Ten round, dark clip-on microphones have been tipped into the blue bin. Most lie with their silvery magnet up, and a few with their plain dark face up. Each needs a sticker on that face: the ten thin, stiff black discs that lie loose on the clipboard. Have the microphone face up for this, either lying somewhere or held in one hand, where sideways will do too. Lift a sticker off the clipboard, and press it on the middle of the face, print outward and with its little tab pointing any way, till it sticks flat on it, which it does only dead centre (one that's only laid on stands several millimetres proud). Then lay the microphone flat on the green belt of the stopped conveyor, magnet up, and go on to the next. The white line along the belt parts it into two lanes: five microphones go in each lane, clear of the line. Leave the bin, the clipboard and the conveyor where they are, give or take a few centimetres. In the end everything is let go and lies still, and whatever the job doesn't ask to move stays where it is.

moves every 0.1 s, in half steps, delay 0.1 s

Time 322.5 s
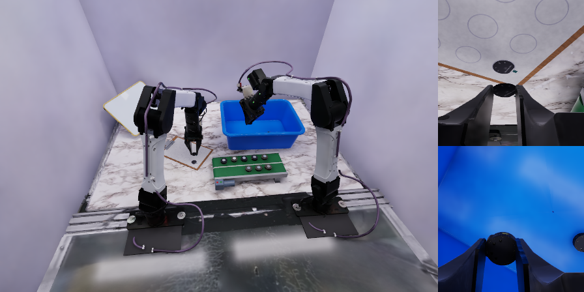C543 R531648456466584543580502560029 L471667418500600497600500501022

R475410430504496502490 L463446471507530499490
R478420441 L468446477507526499490
R478420438504496502490 L468448477507528499490
R481422435503498500490 L466450474507528499490
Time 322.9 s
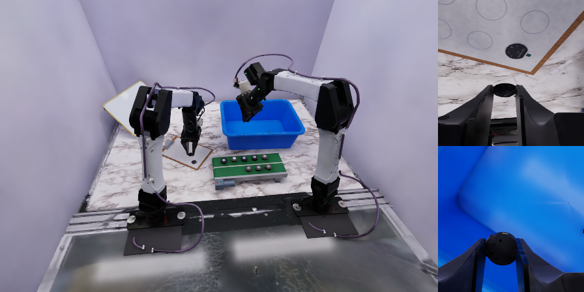C543 R527639448463583541577502564029 L468665415500600496599500488022

R479420427503496500490 L464450468506532501490
R481428435 L467452472507526499490
R479440427504496502490 L469450474507528499490
R480456421504498502490 L465452472507530499490
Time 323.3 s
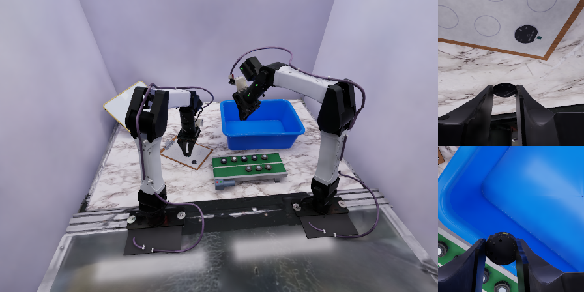C543 R522631440462584539573502568029 L465662412500600496597499476022

R473466409503496500490 L461452467506534501490
R469490404501494502490 L460452466507534499490
R474516408500496500490 L462452466507536499490
R480538415500498500490 L462454466507536499490
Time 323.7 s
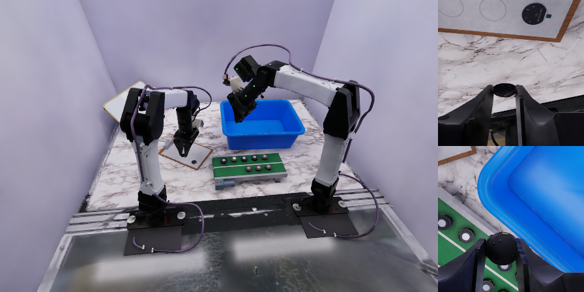C543 R515627427459583537568502573029 L461660409500600497593499462022

R483530441 L469458474506528501490
R476526448507502505490 L467460472506528501490
R470522450509500508490 L466462471506528501490
R467530440509498508490 L464460465506532501490
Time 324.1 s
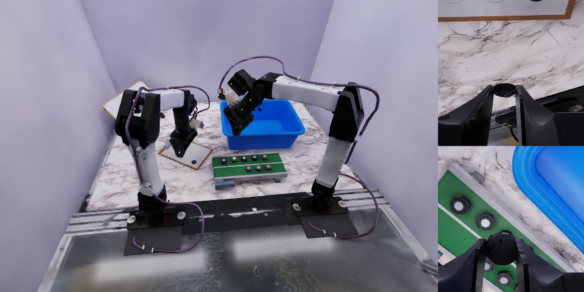C543 R513635416460586533565502576029 L458658406500600497587498450022

R471522449509500508490 L469460471506526501490
R470524450508500509490 L469460471506528501490
R468524451509502511490 L468464470506530501490
R468532441509500511490 L464464465504532499490
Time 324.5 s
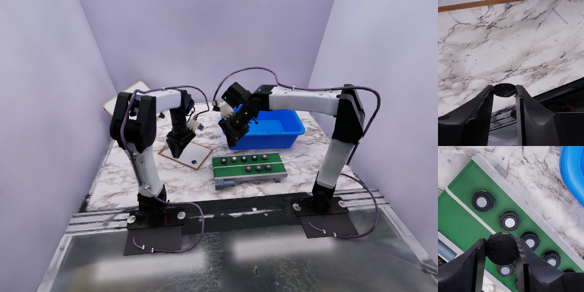C543 R507643406459586531561501579029 L455656403500600497579498438022

R473524450508500509490 L469464468504526499490
R472526453508500509490 L466460468506530501490
R472528459509502511490 L465462464504534499490
R477532462508502509490 L467466462503534500490
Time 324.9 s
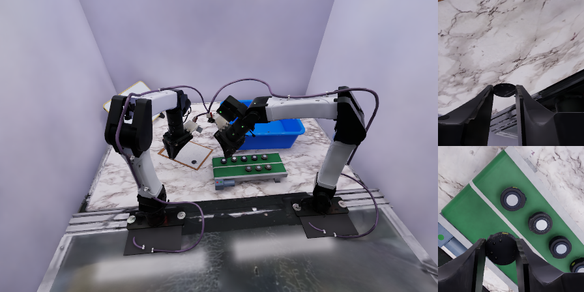C543 R504648398457585529558501582029 L452654400500600498571498430022

R481538464506502508490 L463462461504538499490
R484536480506504508490 L464464459503538500490
R488536489505506506490 L466466461503536500490
R492536493504506505490 L468468464503530500490
